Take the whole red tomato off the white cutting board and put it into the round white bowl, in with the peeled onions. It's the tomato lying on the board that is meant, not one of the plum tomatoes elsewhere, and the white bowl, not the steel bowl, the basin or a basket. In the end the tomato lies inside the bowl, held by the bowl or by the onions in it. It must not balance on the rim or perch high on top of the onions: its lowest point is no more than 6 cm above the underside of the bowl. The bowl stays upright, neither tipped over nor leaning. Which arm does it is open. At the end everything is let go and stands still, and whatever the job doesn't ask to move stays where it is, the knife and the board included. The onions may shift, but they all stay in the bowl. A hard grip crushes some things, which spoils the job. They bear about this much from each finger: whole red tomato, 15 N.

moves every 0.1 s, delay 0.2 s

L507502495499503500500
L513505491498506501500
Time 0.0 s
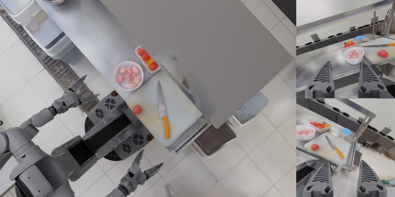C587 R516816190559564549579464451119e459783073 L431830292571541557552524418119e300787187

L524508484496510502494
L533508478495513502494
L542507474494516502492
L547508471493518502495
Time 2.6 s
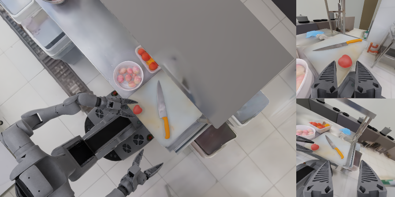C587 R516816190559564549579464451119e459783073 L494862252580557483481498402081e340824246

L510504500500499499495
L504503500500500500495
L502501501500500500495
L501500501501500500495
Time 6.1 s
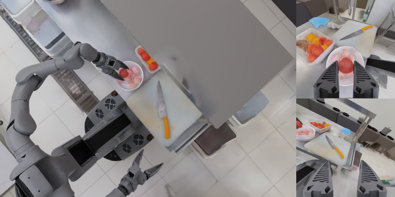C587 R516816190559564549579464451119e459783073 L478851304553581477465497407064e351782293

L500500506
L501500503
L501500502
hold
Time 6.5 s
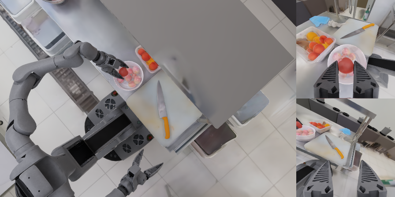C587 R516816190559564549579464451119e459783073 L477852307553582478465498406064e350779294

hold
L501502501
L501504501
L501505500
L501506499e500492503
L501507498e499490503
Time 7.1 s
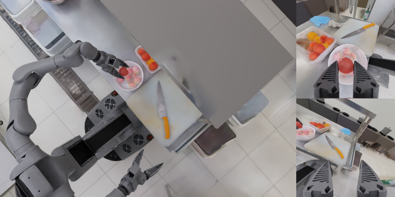C587 R516816190559564549579464451119e459783073 L478853308553582479465498406064e350779295

L501502505
L501503503
L501504501
L501505500
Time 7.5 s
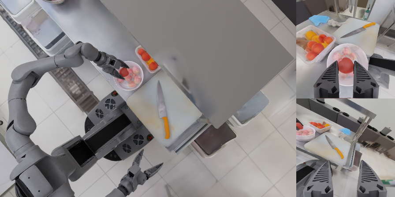C587 R516816190559564549579464451119e459783073 L478855307553582479465498406064e350777295

L501506499
L501507499e501495502
L500508499e501495502
L500503504
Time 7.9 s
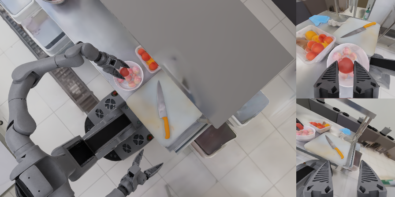C587 R516816190559564549579464451119e459783073 L479857307553582478465498406064e350777295

L501504502
L500506500
L500506499
L499507499
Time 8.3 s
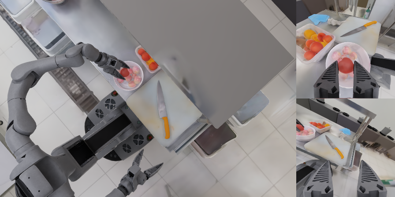C587 R516816190559564549579464451119e459783073 L479859307554582479465498406064e350776295

L499507500
L499508500
L500507500
L500508499
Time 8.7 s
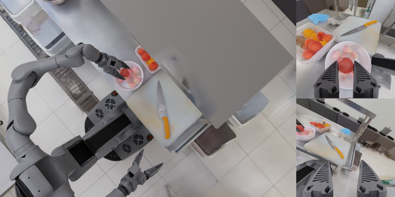C587 R516816190559564549579464451119e459783073 L479860307554582478465498406064e350777295

L500508499
L499506499e500498501
L499506500e500497501
L500504503
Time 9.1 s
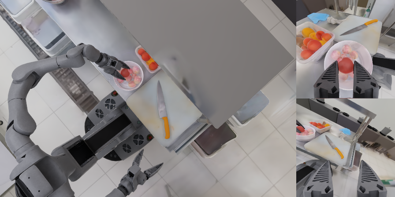C587 R516816190559564549579464451119e459783073 L479863307553582478465498406064e350777295

L500504501
L500500500
hold
hold
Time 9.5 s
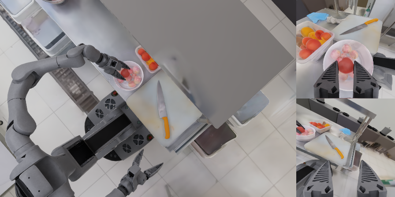C587 R516816190559564549579464451119e459783073 L479864307554582478465498406064e351777295

hold
hold
L500501500500500500514
L500501500500500500513
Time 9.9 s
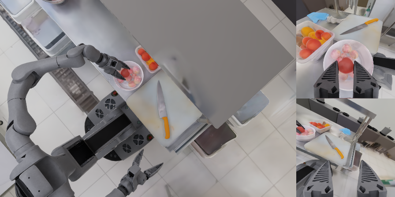C587 R516816190559564549579464451119e459783073 L479864307553582479465498406064e351777295

L500500500500500500508
hold
hold
hold
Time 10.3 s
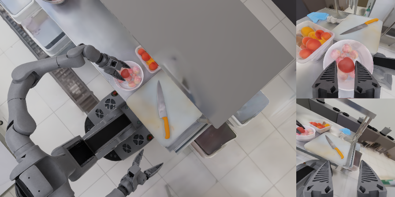C587 R516816190559564549579464451119e459783073 L479864307553582479465498406076e351777295

L498492501
L496483501
L492469504500500500507
L489461506500500500507
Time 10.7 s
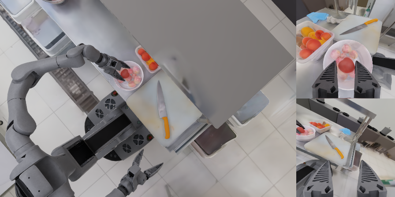C587 R516816190559564549579464451119e459783073 L478862307553582478465498406076e350776295

L487458508501500500508
L486458507501500500506
L487465506501500500506
L489472506
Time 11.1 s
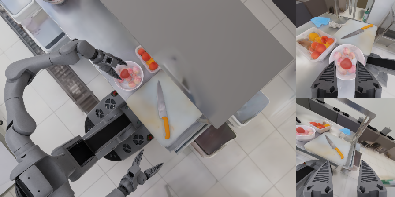C587 R516816190559564549579464451119e459783073 L474847308553582478465498406084e346769296

L494485504
L498494502
L499498500
hold
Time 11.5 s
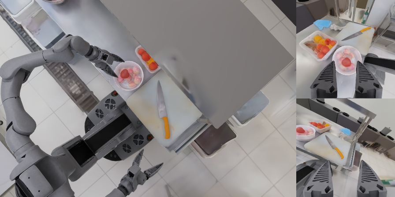C587 R516816190559564549579464451119e459783073 L471838310553582479465499406088e343764296

hold
hold
hold
hold
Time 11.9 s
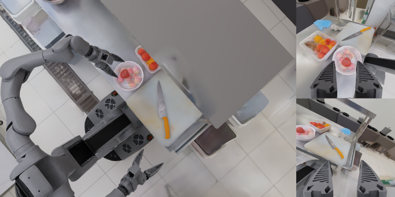C587 R516816190559564549579464451119e459783073 L471838310553582479465499406088e343764296

hold
hold
hold
hold
